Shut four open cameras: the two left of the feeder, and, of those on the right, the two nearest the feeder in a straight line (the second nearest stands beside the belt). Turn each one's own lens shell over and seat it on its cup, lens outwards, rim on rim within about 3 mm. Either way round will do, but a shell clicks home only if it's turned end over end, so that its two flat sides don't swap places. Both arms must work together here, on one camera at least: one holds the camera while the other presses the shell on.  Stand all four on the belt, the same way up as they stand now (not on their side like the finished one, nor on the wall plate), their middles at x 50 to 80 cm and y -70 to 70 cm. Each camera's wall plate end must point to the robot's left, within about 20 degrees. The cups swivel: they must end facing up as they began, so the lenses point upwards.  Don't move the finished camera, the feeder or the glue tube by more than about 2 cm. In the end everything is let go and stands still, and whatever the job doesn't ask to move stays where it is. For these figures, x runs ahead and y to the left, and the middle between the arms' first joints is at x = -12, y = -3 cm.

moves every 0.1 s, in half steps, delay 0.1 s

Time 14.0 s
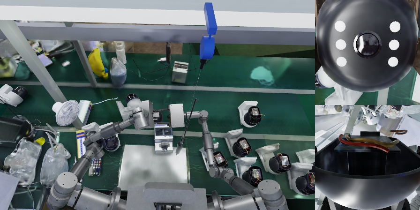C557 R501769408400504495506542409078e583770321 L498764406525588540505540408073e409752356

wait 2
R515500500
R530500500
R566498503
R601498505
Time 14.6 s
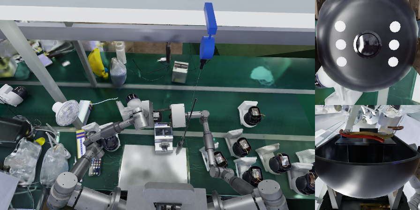C557 R508769408400504495506542409078e586771322 L498764406525588540505540408073e409753356

R610498508502502501500 L490502498500494500490
R607498506 L483504494501486498490
R574500507522500501500 L461510485501472494490
R543504511541498501500 L443512477501460492490
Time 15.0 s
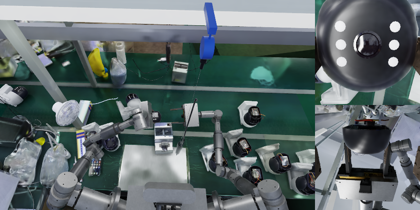C557 R529768410400503496505548413078e594772323 L493765404522588543517540410073e407755354

R526508511563498502500 L420518469500444489490
R518510513582498504500 L407520463502434486490
R515510515588498504500 L398524459504430486490
R515512515591498503500 L396524458502428486490
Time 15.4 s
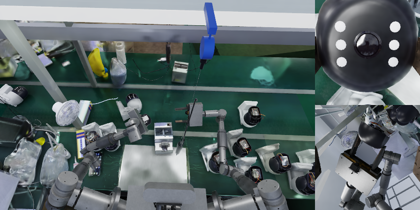C557 R533770412400503496505588453078e599772325 L475769397508585552559538429073e403764344

R515512515592496504500 L394524457502428486490
R515512515592496504500 L394524457502428486490
R517510516587500493500 L397524456502428486490
R517512516580504483500 L397524456502428486490e500540432
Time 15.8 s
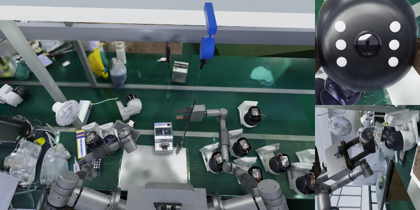C557 R535772415400506496505598520078e604772326 L452773388488584553591530472073e400773332

R519514517579510470500 L395524455502428486490e500538432
R519518517580516459500 L396524454500426485490
R519518517581518455500e498534440 L406522460501434487490
R519518517581518455500e495536432 L419522466501444487490
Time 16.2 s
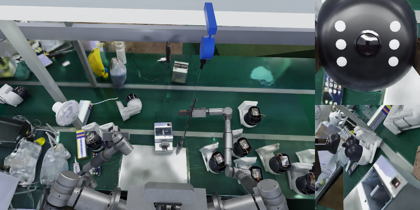C557 R540775420406529517533563570078e606776319 L431778379471585543595521523073e399780319

R515514515572514462500 L443536481501462492490
R515514511560512468500 L463552494500476496490
R512512508540510479500 L481548503499488497490
R506508505524506486500 L493538506
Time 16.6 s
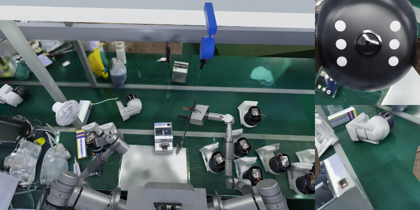C557 R543777423417537541549517585078e606782308 L422786377467587537589516542073e396783310

R504506502510504493500 L498520504
L498506499
hold
hold
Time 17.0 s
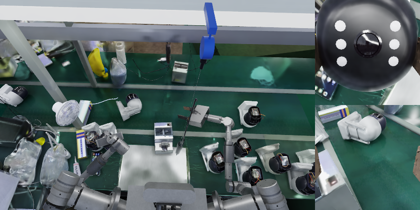C557 R543777423419538544551511585078e606783305 L422789378467587537589516542073e395783307

hold
L498508504
L498518505
L498518505
L498514504
L505510504
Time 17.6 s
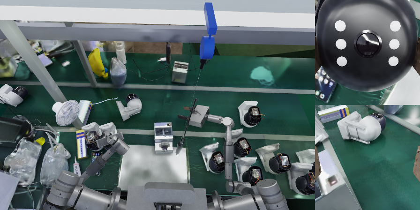C557 R543777423419538544551511585078e606783305 L422792379468587537589515542073e395783305

L509508504
L513504506
L515502507
L510506507499502497490
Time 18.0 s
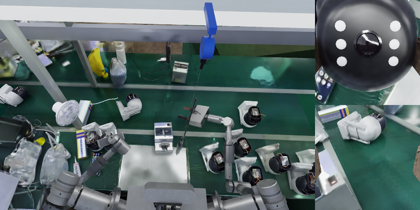C557 R543777423419538544551511585078e606783305 L424793380467587537589516542073e395784305

L505510504
L497512503505502489490
L495514502508504482490
L488516497506504481490
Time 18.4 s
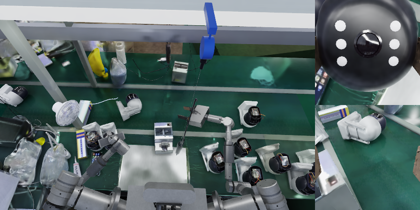C557 R543777423419538544551512585078e606783305 L425796381475588540591508541073e393784300

L486516496506504483490
L488514497506504487490
L491512496504502491490
L495508498502502496514
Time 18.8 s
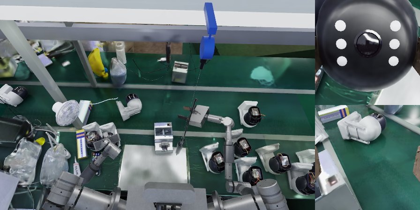C557 R543777423419538544551512585078e606783305 L423798381485588545592496538073e388784291

L498504499500500500506
hold
hold
hold
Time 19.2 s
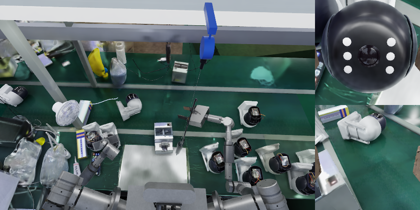C557 R543777423419538544551511585078e606783305 L422799381485588545592496538079e387784289

hold
L500484496
L501468492
L503460499499510502486
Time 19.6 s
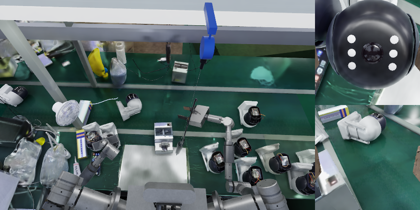C557 R543777423419538544551511585078e606783305 L422796380484588544592497539079e387784292

L501462507496522505486
L500478529491542509494
L499490548489560515500
L495494555487570518500
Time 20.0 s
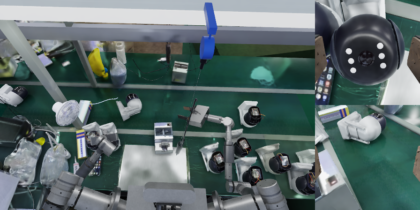C557 R543777423419538544551511585078e606783305 L423791384492590542600504508065e382781302

L495492559487576520500
L495492561487578520500
L493492560487576518500
L493492560487576518500e467450573
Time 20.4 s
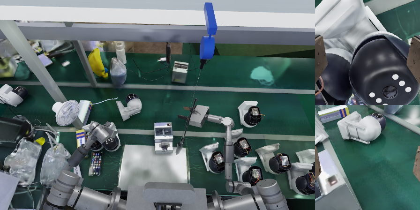C557 R543777423419538544551511585078e606783305 L422790396502594534585516450065e372772317

L495492561487576520500
L497492556487570518500
L496492553488564517500
L496494538492544512500
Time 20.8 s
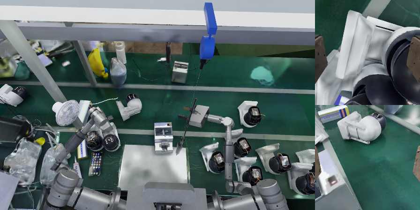C557 R543777423419538544551511585078e606783305 L421790408504597522544518412065e367762330

L498494523497526507500
L500498509498512504500
L500498504
hold
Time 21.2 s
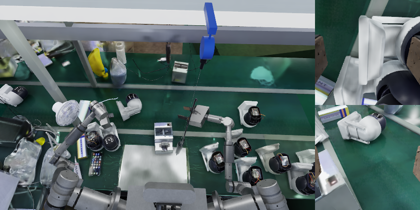C557 R543777423419538544551511585078e606783305 L421789411503598520534518408065e366758335

hold
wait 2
L493512497
L487522494
L476544489
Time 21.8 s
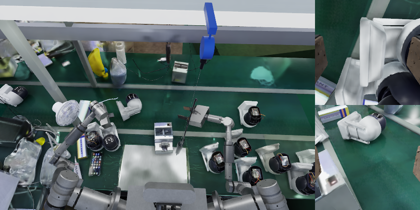C557 R543777423419538544551511585078e606783305 L420791410504598520534518408065e365759333

L467562485500502500500
L472562490
L482554496
L492548503
